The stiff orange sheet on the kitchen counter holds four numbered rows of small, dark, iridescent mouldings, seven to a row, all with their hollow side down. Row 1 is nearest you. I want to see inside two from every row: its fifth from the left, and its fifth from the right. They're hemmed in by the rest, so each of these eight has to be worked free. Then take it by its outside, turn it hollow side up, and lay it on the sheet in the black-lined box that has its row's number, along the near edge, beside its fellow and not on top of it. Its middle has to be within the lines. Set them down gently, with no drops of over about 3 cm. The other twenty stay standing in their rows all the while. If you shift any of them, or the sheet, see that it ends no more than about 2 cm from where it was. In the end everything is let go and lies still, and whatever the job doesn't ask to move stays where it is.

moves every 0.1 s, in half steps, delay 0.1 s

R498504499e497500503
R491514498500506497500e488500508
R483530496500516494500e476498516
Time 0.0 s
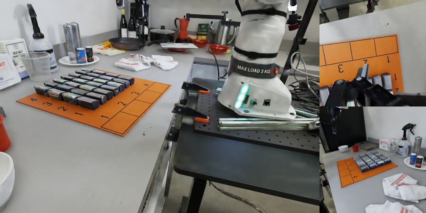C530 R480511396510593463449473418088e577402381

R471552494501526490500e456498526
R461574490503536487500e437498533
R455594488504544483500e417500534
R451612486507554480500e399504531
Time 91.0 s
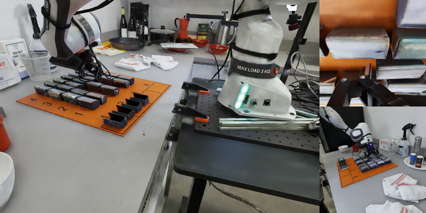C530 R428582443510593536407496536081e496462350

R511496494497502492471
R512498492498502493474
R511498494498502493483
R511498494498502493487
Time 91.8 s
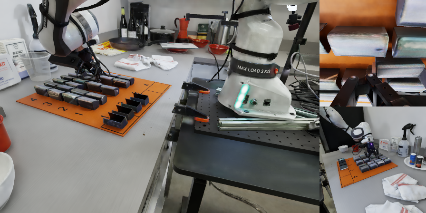C530 R429582443513593534407500537064e496462351

R503498497
hold
hold
hold
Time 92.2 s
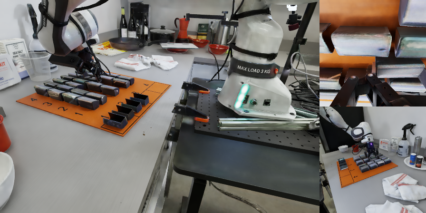C530 R430581442515593534407501538064e496462351

R498488496
R497476492
R495450488495500503490
R494426482490500505490
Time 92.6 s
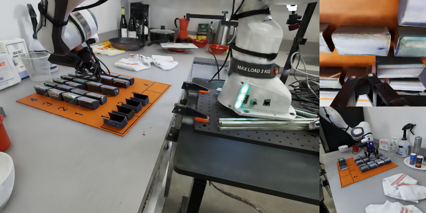C530 R429580442515593535407501538064e497462350

R513416476474500512490
R532412469460500516490
R564432460449498519490
R586452450441498523490
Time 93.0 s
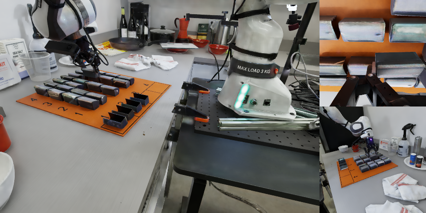C530 R429570442512595529408500539064e499454351

R573470452450496520490
R575484444450496520490
R575490438451496523490
R560494446460496521490
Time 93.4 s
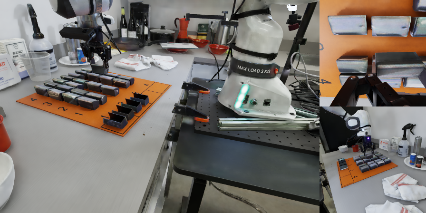C530 R441566438506599508408503540064e504439359

R567490447459496523490
R572488448458496527490
R559488453463496524490
R566484451461496527490
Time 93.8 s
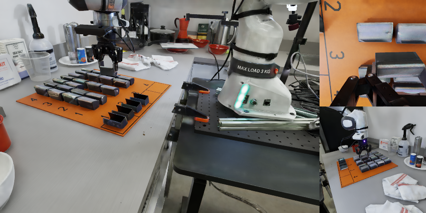C530 R451567433500600490408504539064e509430366

R570482450458498527490
R558482452463498524490
R563482452462498525490
R567482447459498526490
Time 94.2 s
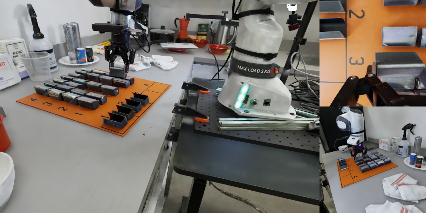C530 R462567429493596473408504539064e514423375

R553484454466498524490
R561484455463498524490
R565482453461500527490
R567486450455500530490
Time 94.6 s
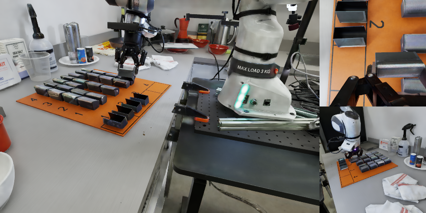C530 R471566424487589456408505538064e518420383

R568490453452502530490
R558508460452502530490
R549528465452502530490
R539552473455502527490
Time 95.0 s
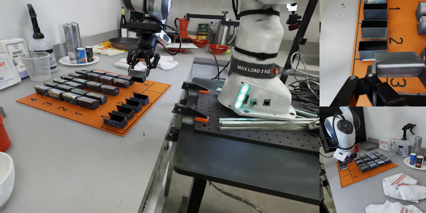C530 R482565418476572435407503538064e518421393

R531570479456500526490
R518576489466498521490
R508576494474498515490
R497566497486498509490
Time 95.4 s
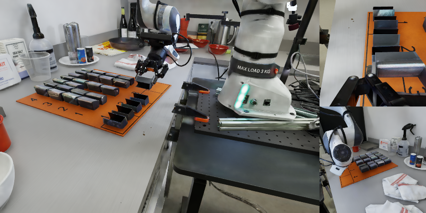C530 R489571415468553421408502539064e511432405

R490554499493498508490
R487536499499498507490
R486524501502498507490
R487516502502500507490
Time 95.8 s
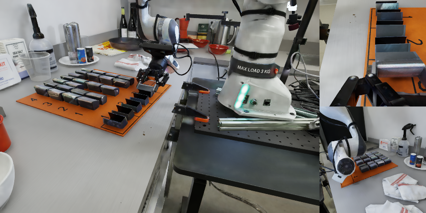C530 R489579414469549418407503537064e506442410

R487514502502502507490
R490514502502502507490
R492514501502502507490
R492512501502502507490
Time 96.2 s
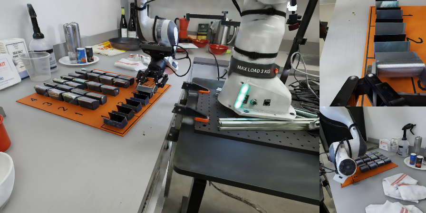C530 R489580414469549418407503537064e505443410

R492512501502502507490
R490510499502502507524
R490508496502502507524
R490506496505502504523
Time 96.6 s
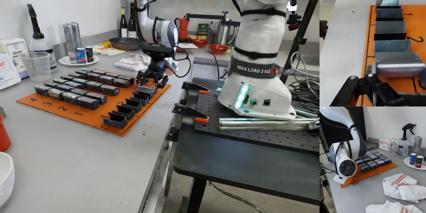C530 R489581414469548418407503537069e505444410

R491504498507502504515
R491504498521502497506
R493504499536502492500
R494500498549502487500
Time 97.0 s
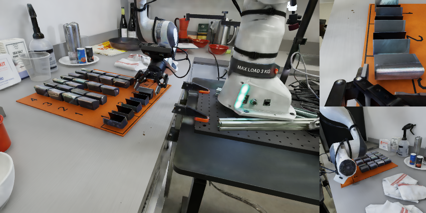C530 R488582415469551420407502537088e505443409

R495492493553502482500
R496484489554502481500
R501482490553504482500
R505482491553506482500
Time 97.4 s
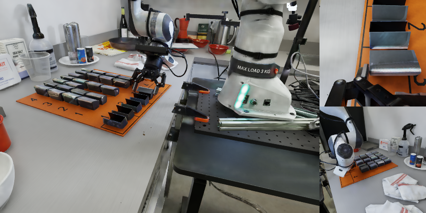C530 R487584416477571434406502535088e506435396

R510482495553506482500
R514482496553506482500
R514480499553506482500
R514482499551506484500
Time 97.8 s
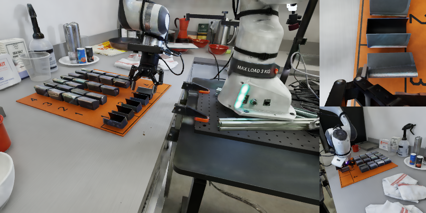C530 R486583416485588455407502536088e511426383

R516482500551504484500
R517484502551504484500
R519486503554504483500
R519488503548502484500
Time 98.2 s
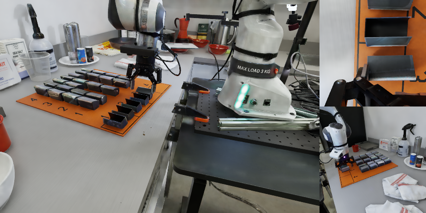C530 R486582416493597478407502537088e515423372

R519490503544502486500
R519492506530500489500
R521494510519500493500
R521496516511500496500
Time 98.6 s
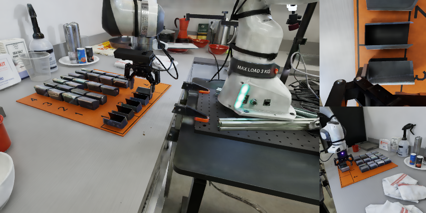C530 R486581414499600495408501538088e517423363

R520496517510500498500
R518494516508498499500
R517494514507498498500
R513496506
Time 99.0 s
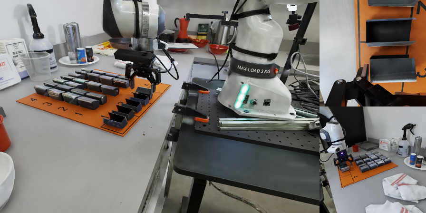C530 R487581416500600498408501538088e517423362

R507496501
R503496497
R500496494
R498496493
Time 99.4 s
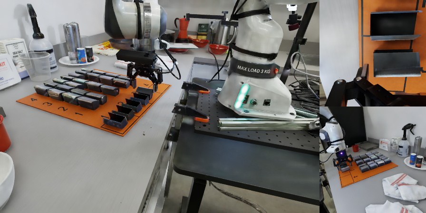C530 R489581417501600501407501537088e517423362

R497496495
R497498497
hold
hold
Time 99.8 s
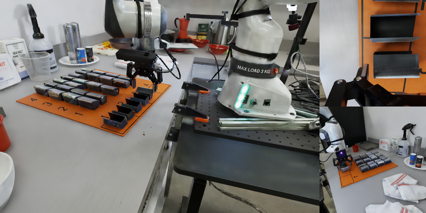C530 R488581416500600500407501537088e518422363

hold
hold
hold
R504502498500494500482
R507504498500488500482
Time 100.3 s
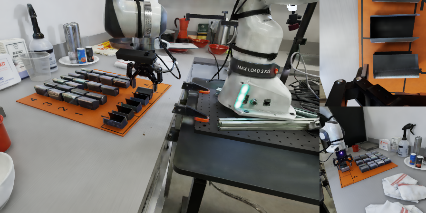C530 R488581416500600500407501538086e518422363

R507502498502488501467
R504500501502490501476
R502494501500494503485
R500490503497496503487
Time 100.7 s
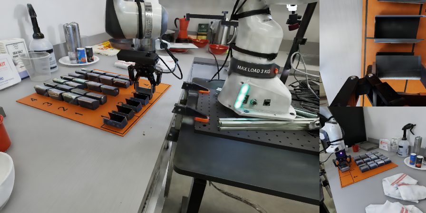C530 R489581416501600500406501534064e518422363

R499486502483498507487
R497482500471498512487
R498482499456500517490
R496484499446500522490
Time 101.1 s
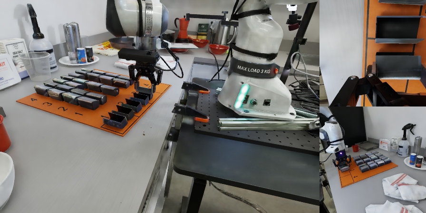C530 R490581415500600494406502534064e519421366

R492484501444500525490
R484486500444500528490
R481488497444500528490
R480492496445500527490
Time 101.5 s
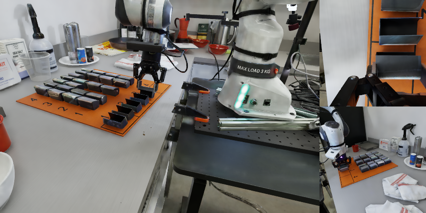C530 R491579415489594467407502536064e519419379

R483498496448498524490
R486506498449498522490
R488516495450498520490
R490522494450496520490
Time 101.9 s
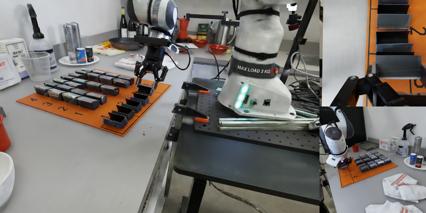C530 R489576413477579443408500538064e517421391

R491526495450496520490
R491530495449496522490
R493534496453496520490
R494536498457496519490
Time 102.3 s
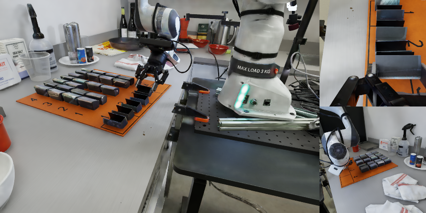C530 R489576411468560426408500540064e511431403

R494534500471496512490
R494530500483494507490
R493524499492494503490
R491518498496494505490
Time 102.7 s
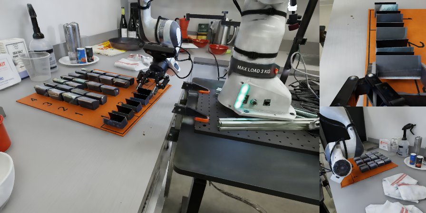C530 R489580411465548419409501540064e507440411

R491514498496494505490
R494512500496496505490
R496512502496496505524
R497512500497496503524
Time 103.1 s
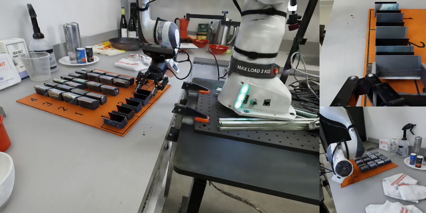C530 R488581411466547419408501539064e506442412

R497512500497496503523
R497512500497496503515
R499512502497498503506
R499510502
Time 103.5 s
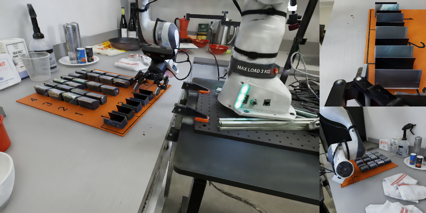C530 R488581410466546418408501538088e506443412

R500506503
R497502503
R496498505
R496496505
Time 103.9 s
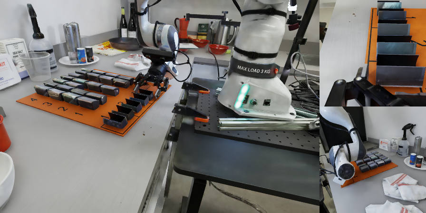C530 R489583410467545417407501537088e505445412

R496496505
R496496502
R498496499
R498496496
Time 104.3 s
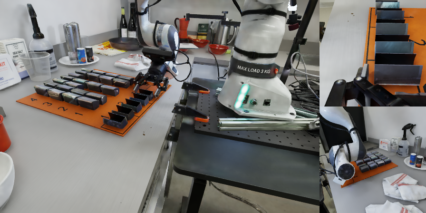C530 R488583411466545417407500538088e505445412

R500496497
R500496497
R500496497
R500476497510500498500
R500456497522500496500
R500430497536500492500
R498410496549502489500
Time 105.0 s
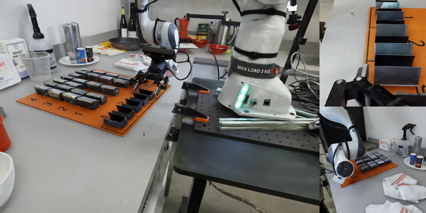C530 R488581412467549419407499537088e506441409

R483412496554504486500
R470420492554508486500
R447444494550508488500
R432466499547508488500
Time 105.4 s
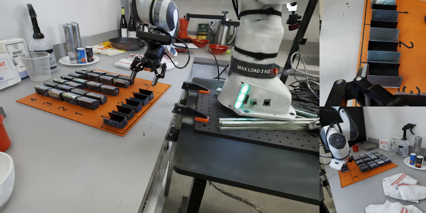C530 R485571413470571436407494536088e516423394

R430484508540508490500
R422494517539508489500
R418502524539508489500
R410504528539508489500
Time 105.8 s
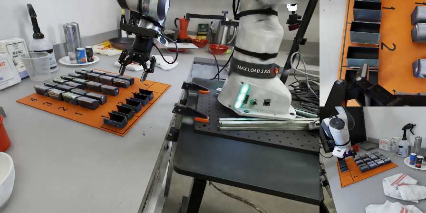C530 R474567413472583452407490537088e524415385

R401504528540508490500
R396504529540508490500
R397508530540508490500
R396514534542508489500
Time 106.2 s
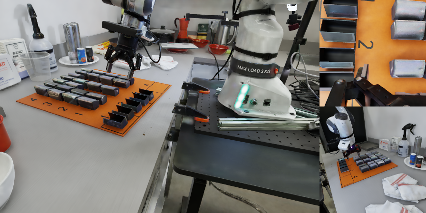C530 R461566414474591468408487537088e523416379

R396516537543508487500
R399518537544508486500
R395518536544508486500
R393518537546508487500
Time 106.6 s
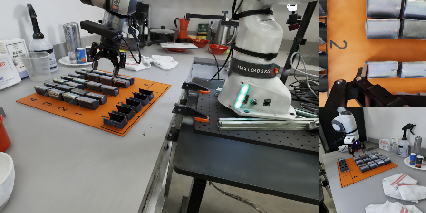C530 R447566416477596485409484539088e518420370

R394516540545508488500
R391514543547508488500
R390512545549508489500
R394512543548508491500
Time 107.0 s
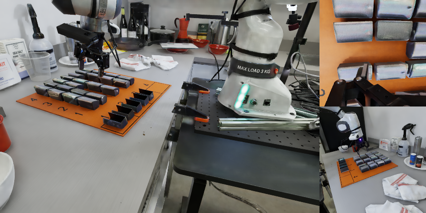C530 R434567418482598503410482539088e512429360

R399516540552508489500
R406522538556510488500
R430540532553510488500
R451554526546508490500
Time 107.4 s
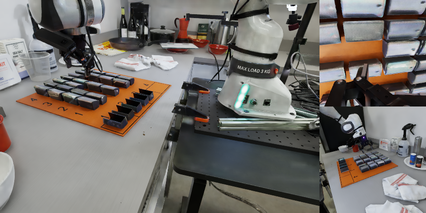C530 R421567422487596525411478539088e507442347

R469560523538506490500
R479550524528504492500
R483538522518502494500
R484530518511502496500
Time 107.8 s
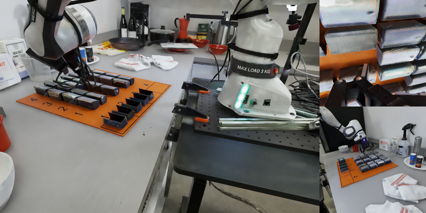C530 R418574423491591541411474538088e505457338

R485524514505500497500
R486524509
R486526507
R486530507
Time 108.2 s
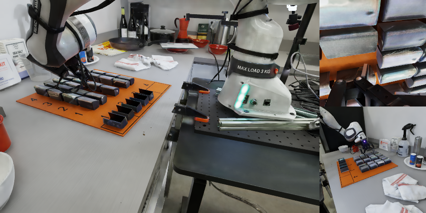C530 R418577424492590543411474538088e504461336

R486530507
R488528505
R486524504
R487522502
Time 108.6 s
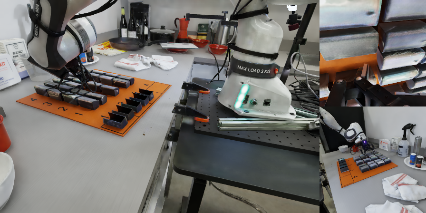C530 R418578425493589544411474537088e504462337

R486520501
R487520499
R487516502
R492510503
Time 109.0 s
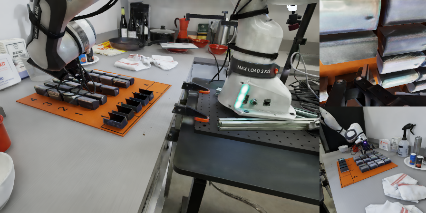C530 R417580424493590543411475538088e503463337

R495504503
hold
hold
hold
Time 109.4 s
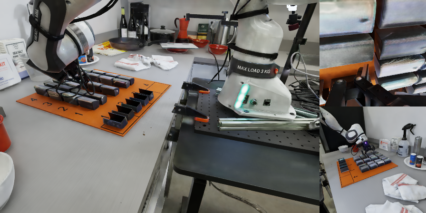C530 R416581425493590544411475538088e502464339

hold
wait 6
R503502497500500500486
R501506496500500500486
R503508497500500500488
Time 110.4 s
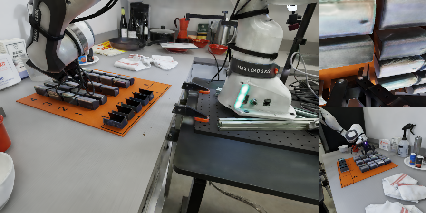C530 R416581425493590544411475537080e502464338

R504510498
R508510497
R511508499
R518506497
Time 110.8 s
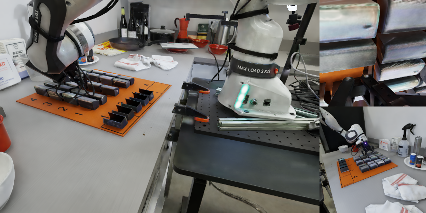C530 R416582424493590543411475537073e502464338

R524502494
R528500492
R529498488
R526498488
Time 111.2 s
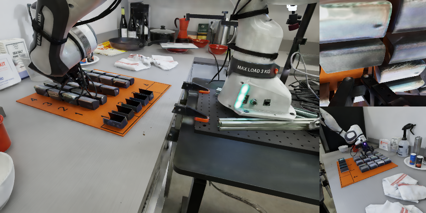C530 R419583423493589544410475537073e503464337

R519498490494502492500
R511496494489502485500
R507496495484502476507
R500494500482502471507
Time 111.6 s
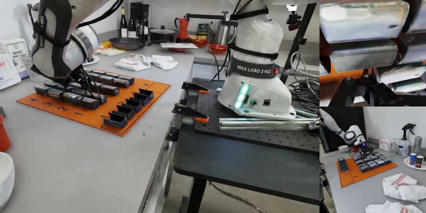C530 R421583422497590544409479537074e503464337

R495488503481504470505
R492486503482504469500
R493486502484502476500
R493486499488502484500
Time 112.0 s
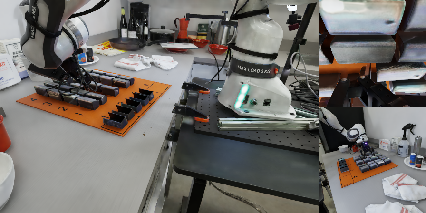C530 R422583423510592539408494539080e501464341

R497490497492500491471
R504494493494500492471
R507496492494500495474
R505496494494500495484
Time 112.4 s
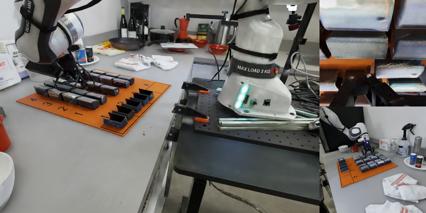C530 R421582423513592537408497539066e499463343

R505496494494500495487
R505496494494500495487
R505496494494500495487
R504496495495500496490
